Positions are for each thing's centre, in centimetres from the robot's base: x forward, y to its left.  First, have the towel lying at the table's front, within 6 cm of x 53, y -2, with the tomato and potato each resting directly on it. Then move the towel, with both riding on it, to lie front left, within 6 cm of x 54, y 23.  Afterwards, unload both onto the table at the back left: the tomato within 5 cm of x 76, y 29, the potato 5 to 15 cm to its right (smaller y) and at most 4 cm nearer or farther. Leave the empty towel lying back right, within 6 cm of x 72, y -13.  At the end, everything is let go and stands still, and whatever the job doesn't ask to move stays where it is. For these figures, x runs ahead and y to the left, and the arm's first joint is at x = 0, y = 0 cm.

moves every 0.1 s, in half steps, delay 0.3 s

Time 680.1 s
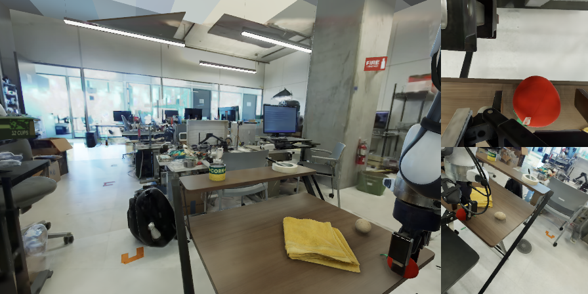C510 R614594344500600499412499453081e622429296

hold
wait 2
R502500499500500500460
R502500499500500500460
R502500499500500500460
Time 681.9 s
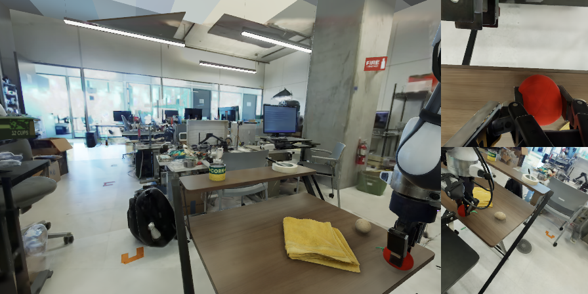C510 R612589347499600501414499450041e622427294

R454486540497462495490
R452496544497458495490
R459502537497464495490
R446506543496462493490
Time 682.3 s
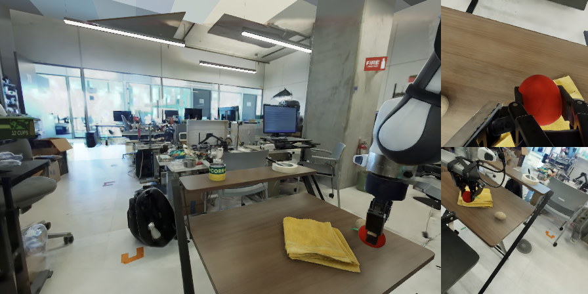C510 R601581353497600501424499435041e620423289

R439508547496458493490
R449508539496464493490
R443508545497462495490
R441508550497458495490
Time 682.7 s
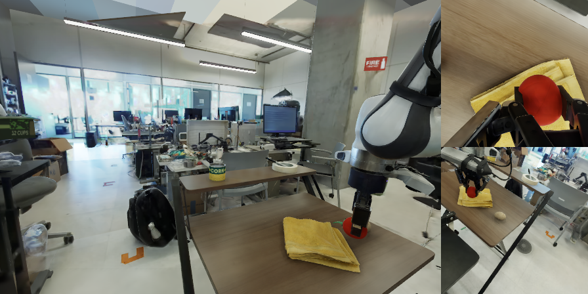C510 R593579360497600501439499421041e619425291

R451508543497464495490
R447508549497462495490
R442510552498458492490
R454510545498464492490
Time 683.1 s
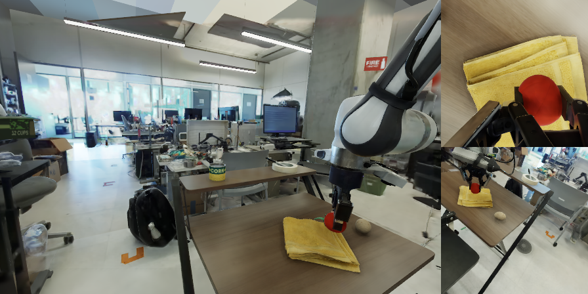C510 R583579367497600501455499411041e616429294

R454514545499466494490
R460518542499468494490
R463518540496470493490
R470518536496474493490
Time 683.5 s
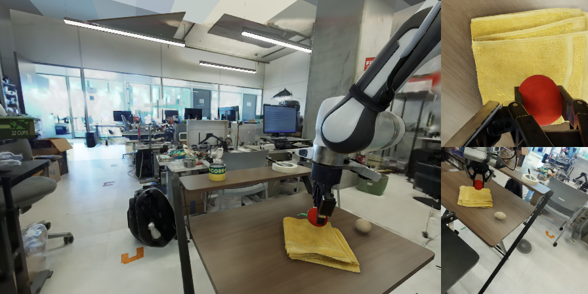C510 R574580373497600501471500404041e614434297

R478522529497482495490
R488526523499490494490
R495528515499494494490
R497526511498496492490
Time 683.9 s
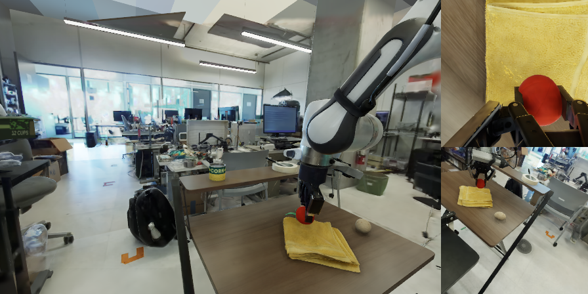C510 R569581377497600500483500401041e612438299

R498522508498496492490
R496520509498496492490
R498518508499496494490
R500516507499496494490
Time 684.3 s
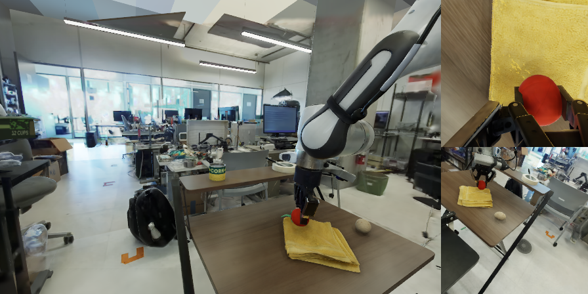C510 R566585380497600500486500401041e611443302

R502510503499496494490
R504506502499496494490
R504504502499496494490
R505502501499498494490
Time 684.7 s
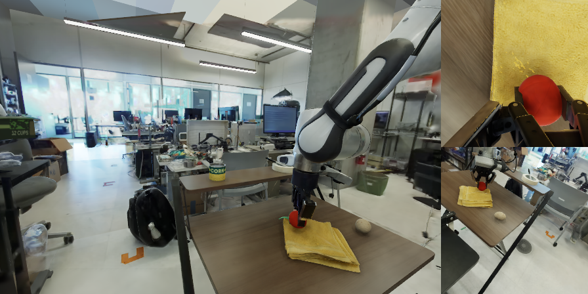C510 R565587381497600500487500401041e610445303

R504502500499498494490
R504502500499498494490
R504502500
hold
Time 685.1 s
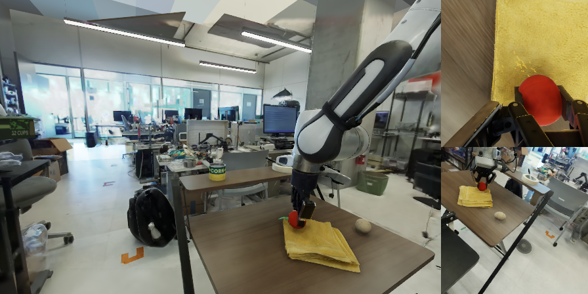C510 R565588381498600500488500401041e610446303

hold
hold
hold
hold
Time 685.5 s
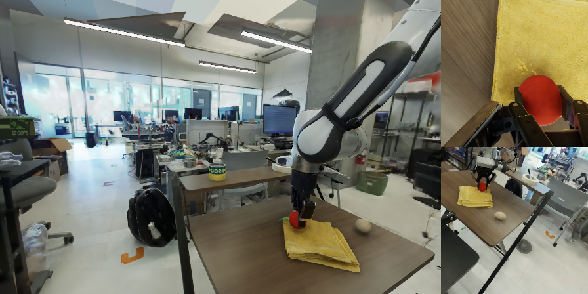C510 R565588381500600499489499401041e610446303

R499498498500500500530
R499498498500500500530
R499498498500500500530
R499498498500500500522
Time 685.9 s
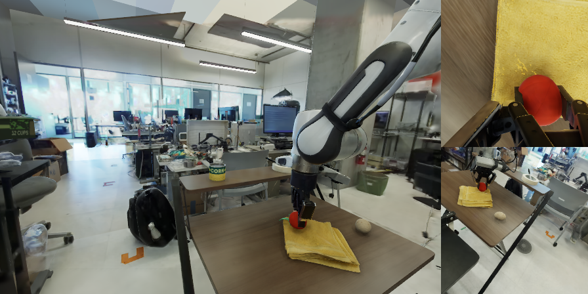C510 R566588381500600499488499401041e610447304

R502464499500500500512
R506432499
R525414499500486500500
R544406500500470500500
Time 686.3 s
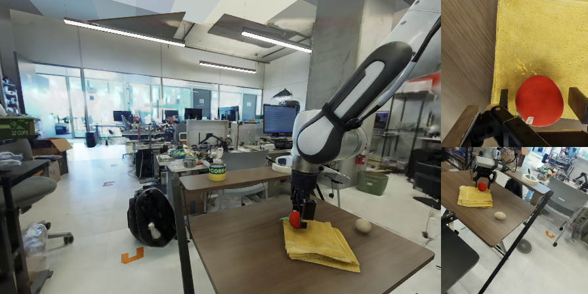C510 R565588381500600499488499401071e610446303

R570420497500456500500
R587440491498450501500
R596462486498446501500
R598474485497444502500
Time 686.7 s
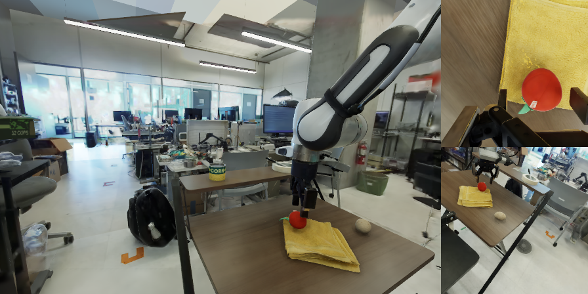C510 R566580384500600500492500400072e611442302

R593482485497442502500
R590484487499442503500
R588486488499442503500
R585486488500444504500
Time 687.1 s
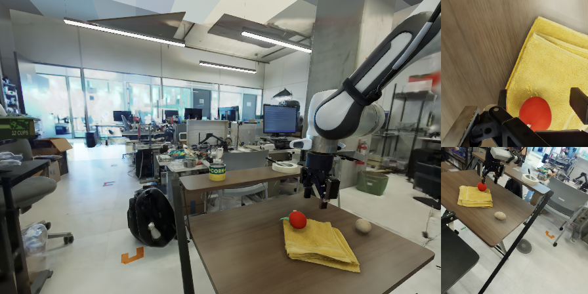C510 R581574386501600499520499402072e620436301

R583486491502444503500
R584486493503442505500
R582488494503442505500
R582490494503442505500
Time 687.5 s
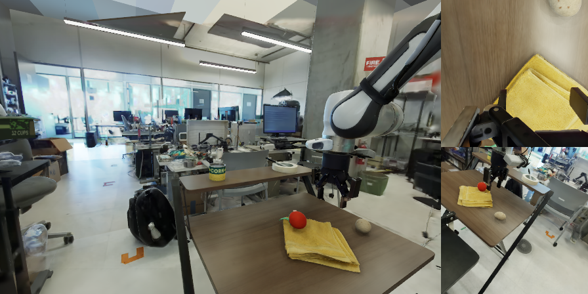C510 R594574386502600498545497411072e628434302

R580498495503442505500
R579504496505442504500
R571518496505442504500
R565532497503444505500
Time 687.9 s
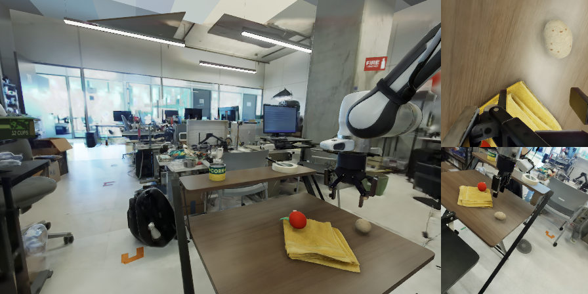C510 R608574387502600497567497426072e635433303

R545552497503450505500
R525566499504456507500
R509568499504464507500
R497564499504476507500
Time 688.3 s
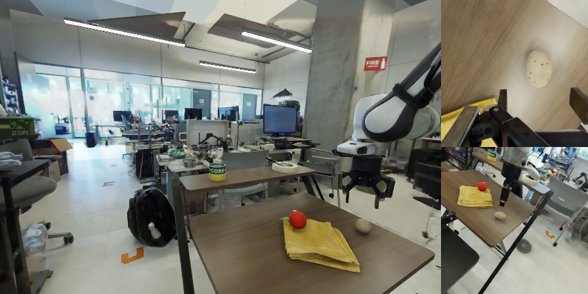C510 R620576387503600498584496446072e642434304

R493552504504484507500
R492542509505490504500
R494532513505492504500
R496528514505494504500
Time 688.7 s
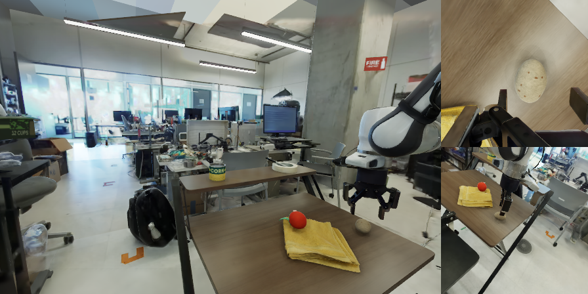C510 R623586386502600498591497459072e644438307

R498524513505496504500
R497524511505496504500
R499524510505496504500
R499524510504496502500
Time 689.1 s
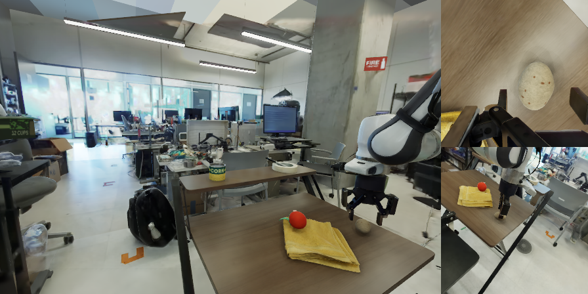C510 R623590386502600497592497461072e644441309

R502518511504496502500
R502512511505494501500
R502508511505494501500
R503504510505496501500
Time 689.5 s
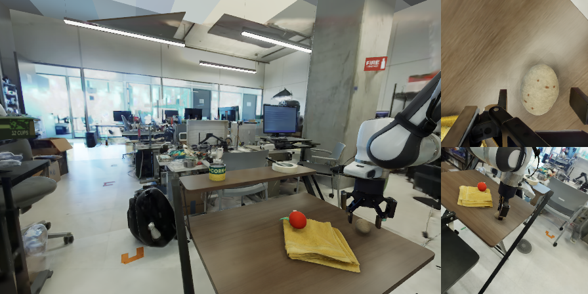C510 R622593386501600497592498461072e644443310

R502504508505496501500
R502504508505496501500
R503504505
R501504502
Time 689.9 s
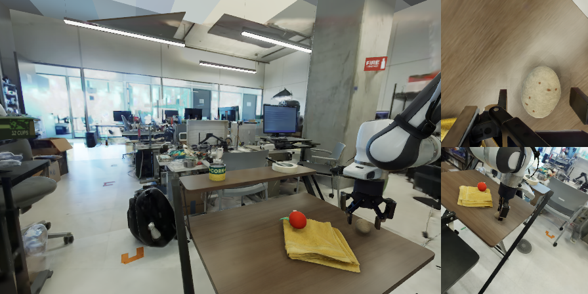C510 R622594386501600497592498461072e644444311

hold
hold
R498498497
R498498497
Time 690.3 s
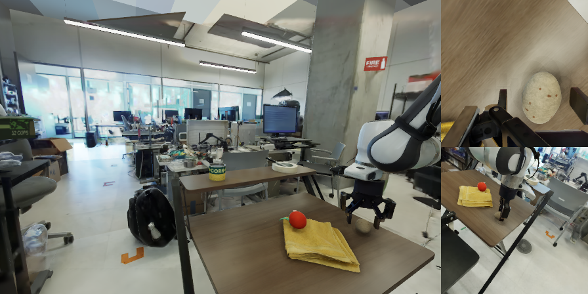C510 R623594387501600500593499463072e645445311

R500498496
R501498497
R501498497
R501498497
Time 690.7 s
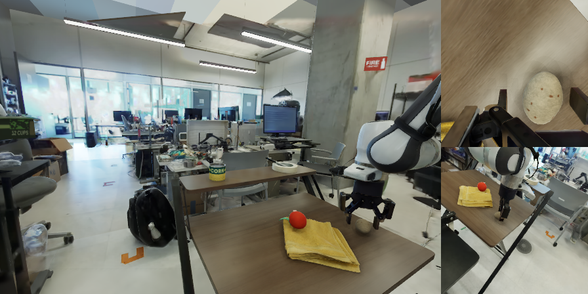C510 R622594387501600500593499463072e644445311

R501498497
R501496497
R499496498499502503460
R499496498499500503460
R499496498499500503460
R499496498498500501460
R499496498500500500460
R499496498500500500463
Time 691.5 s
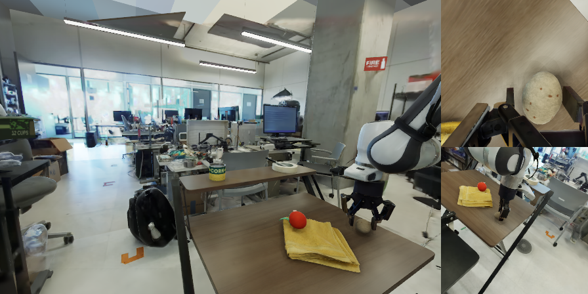C510 R622595387501600500593499463053e644445311

R501496497500500500468
R499496498500500500468
R499498498500500500468
hold
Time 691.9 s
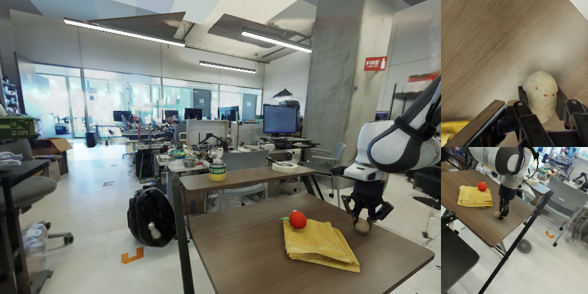C510 R622594387501600500593499463033e644445311

R500462500
R500426500
R491384496498514501490
R483354487497524499490
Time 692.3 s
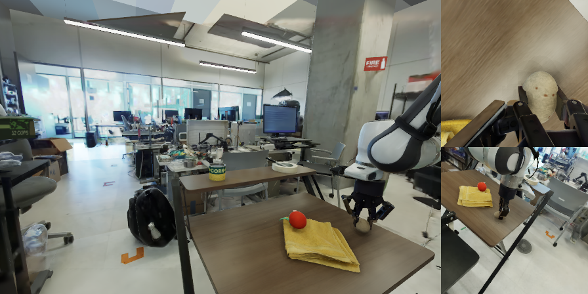C510 R622594387501600500593499463033e644443310

R461372472497530499490
R439400459496532498490
R424434449495530499490
R440466456495524499490
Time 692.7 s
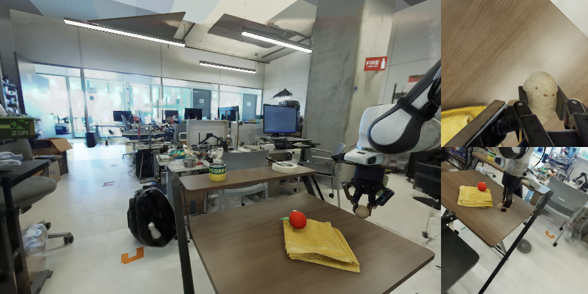C510 R621580389499600501591501458033e644436305

R435484459496524498490
R432494463496526498490
R422498462496528498490
R435496471498522497490
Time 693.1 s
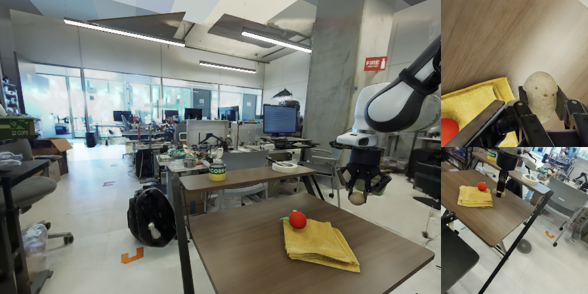C510 R611568384499600501585502447033e640427298

R431496473498524497490
R428496472500526496490
R420496470500528496490
R438496476501524497490
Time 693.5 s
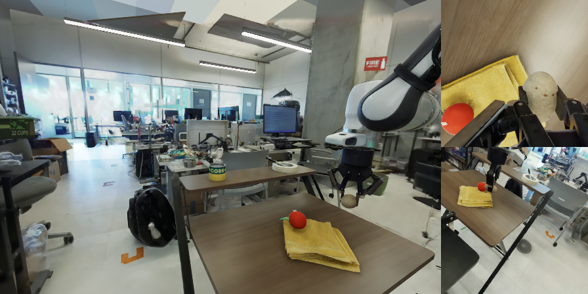C510 R601568378499600500580501439033e636426297

R435496475501524497490
R433496476501526497490
R426498476501528497490
R438498481502524496490
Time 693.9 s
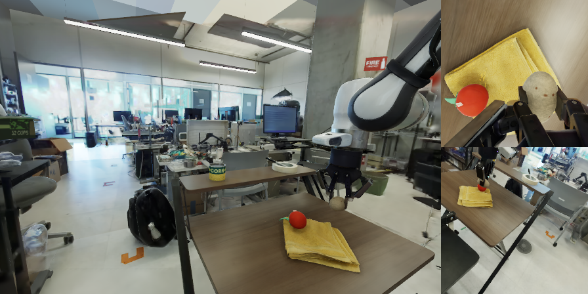C510 R588568373499600499572500431033e631426295

R433506481502524496490
R430512483502526496490
R422518481502528496490
R436520489501524497490
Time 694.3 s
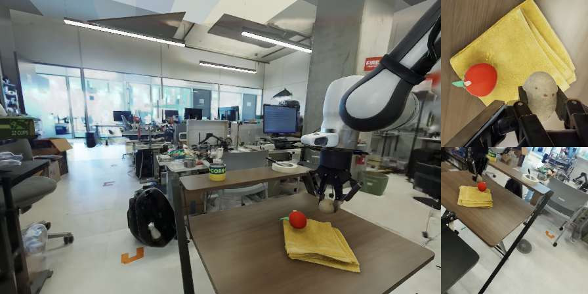C510 R579568368499600499565500424033e627426294

R442546496502522499490
R455566506502520499490
R461578513503520498490
R464578514503518498490
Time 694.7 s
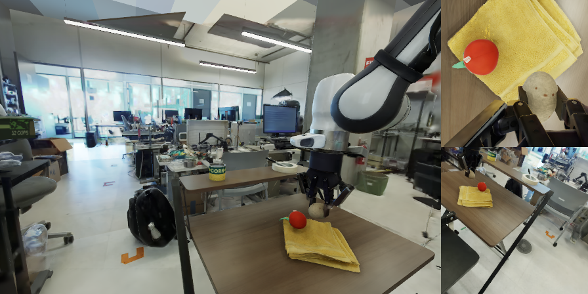C510 R568569362500600498556499417033e621426293

R469562518503514498490
R475552521503510498490
R482544524503506498490
R486542527503504498490
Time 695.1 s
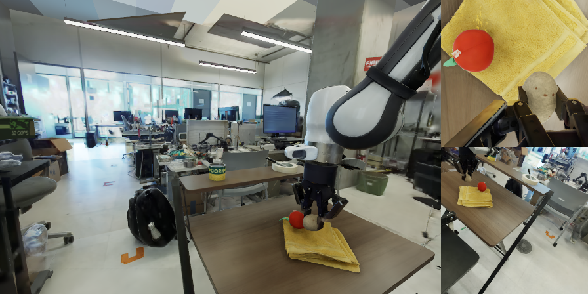C510 R564577360499600498550499413033e617430295

R487540526
R488538523
R488538523
R487538521
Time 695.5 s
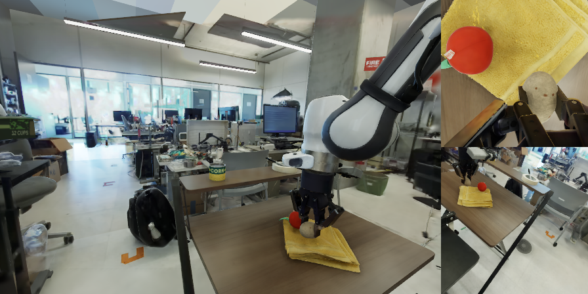C510 R563581360499600498549499413032e615433297

R487536521
R487532521
R488526523
R490520522
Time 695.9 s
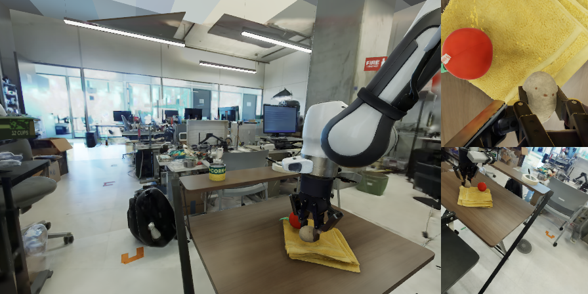C510 R563585360499600498548498412032e614435298

R490516522
R489516520
R489516520
R491516517
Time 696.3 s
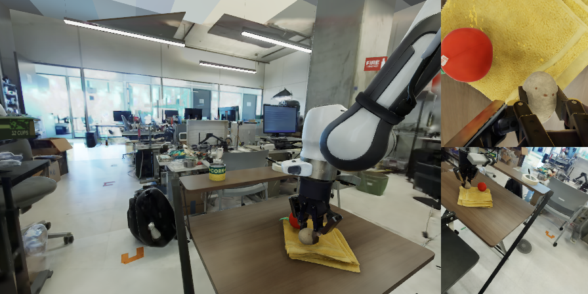C510 R563586360499600498548498412033e614437299

R494514513
R498508508
R500502504
R504498502
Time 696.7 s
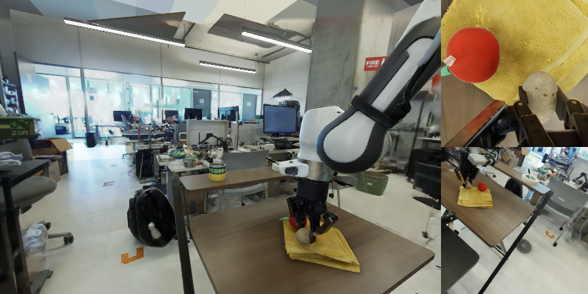C510 R562587362500600499547499412032e613438299

R504496500
R503496498
R502496496
R502496496
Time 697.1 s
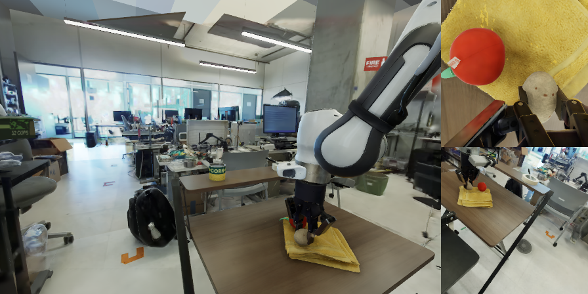C510 R561589363500600500547500412032e612440300

R502496496
R502496496
R502496496
R502496496
R502496496500500500530
R502496496500500500530
R502494496500500500530
R502494496500500500521
R499460498500500500512
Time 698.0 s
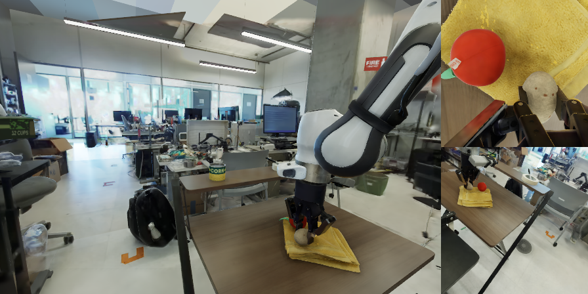C510 R561589363500600500547500412037e612440300

R497428499
R491418505498518501500
R487420505497534499500
R478438510495546499500
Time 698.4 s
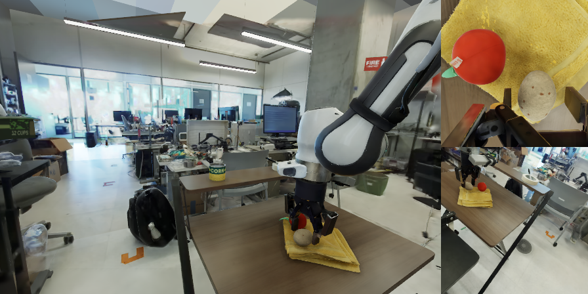C510 R561588363500600500547500412063e612439300

R468458512493552500500
R458478520494554501500
R451492531494554501500
R449504536494554501500
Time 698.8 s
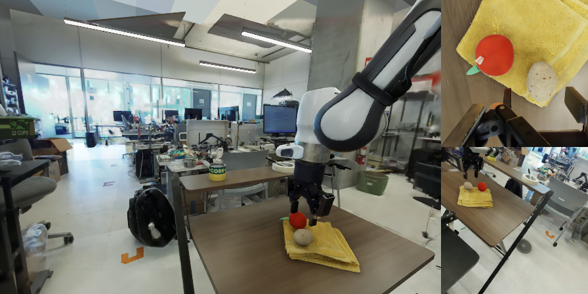C510 R560575366500600502534502406063e614433296

R446516543493556500500
R446534543493556500500
R448548542495556499500
R456564532496540500500
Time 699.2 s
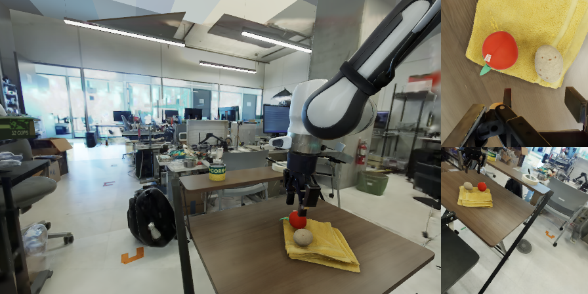C510 R555571370500600502507502400063e611433295

R465570523496524500500
R471568517496512500500
R474560515496506500500
R476550514
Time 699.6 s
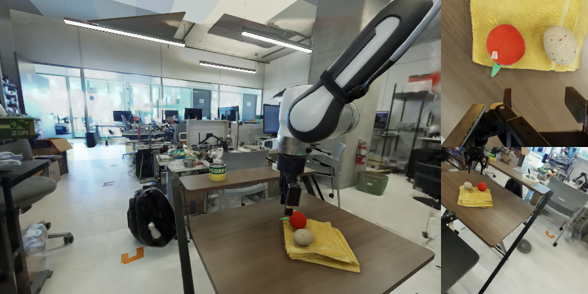C510 R551575375500600502483502401063e607439296

R476544514
R477538511
R477538511
R478538510
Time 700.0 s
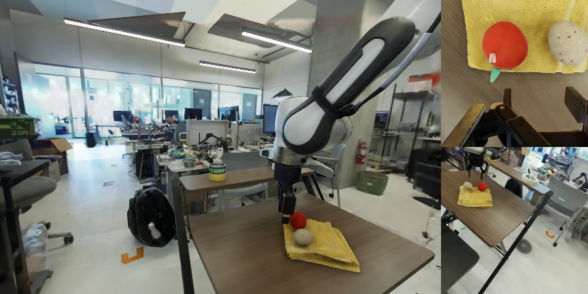C510 R550581375501600500480501402063e605444299

R477536509
R479532508
R479526508
R481522507
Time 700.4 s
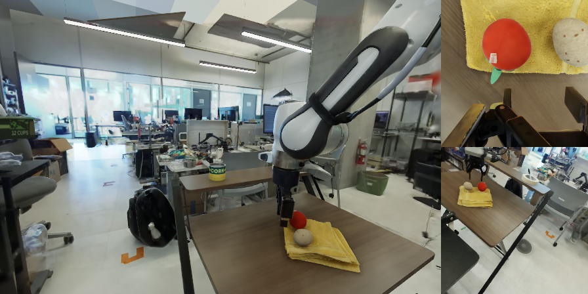C510 R550584376501600500480500402063e604446300

R481518507
R481518507
R481518507
R484518505
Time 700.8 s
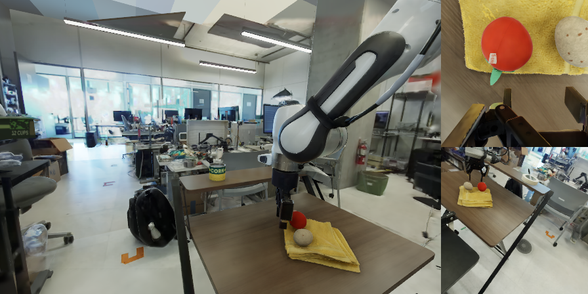C510 R549585376501600500480500402063e603448300

R489514504
R495508503
hold
R504496502
